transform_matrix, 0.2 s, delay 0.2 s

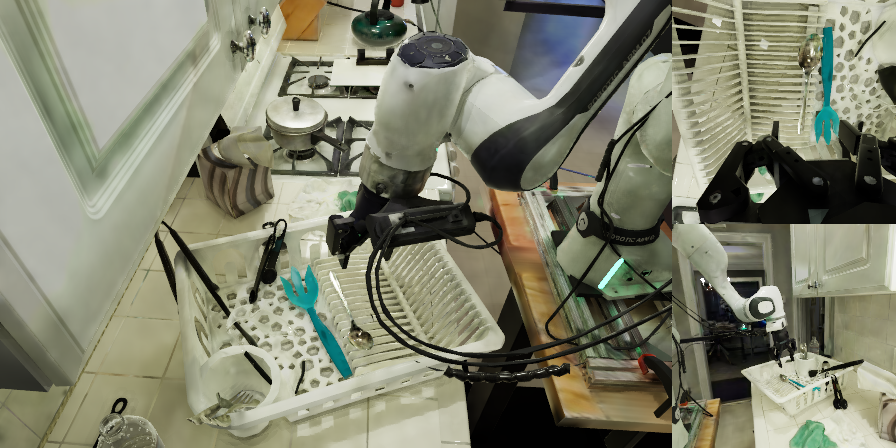R 458 164 161, 16 -6 -99, 91 40 12, 70. Camera 474 644 684, 4 -73 -68, -100 -6 0
matrix: -0.389 0.907 0.159 0.458 0.914 0.402 -0.056 0.164 -0.115 0.123 -0.986 0.161; gripper: 0.070

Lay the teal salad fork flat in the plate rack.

matrix: -0.385 0.908 0.163 0.455 0.914 0.400 -0.065 0.160 -0.124 0.124 -0.984 0.164
